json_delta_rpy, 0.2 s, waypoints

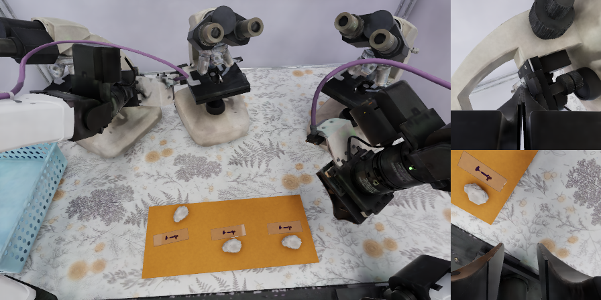R 154 -224 129, 31 22 -93, 59 -81 1, 39. L 466 234 192, 91 2 -42, -42 2 -91, 0. Camera -47 -2 571, 61 -2 -79, -5 -100 -1

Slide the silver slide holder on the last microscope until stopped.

{"right": {"position": {"x": 0.0, "y": 0.0, "z": -0.2}, "rotation": {"roll": 0.0, "pitch": 0.1, "yaw": 0.0}, "grip": 0.45}, "left": {"position": {"x": 6.1, "y": 23.4, "z": -17.3}, "rotation": {"roll": 0.8, "pitch": 4.0, "yaw": 5.6}}}
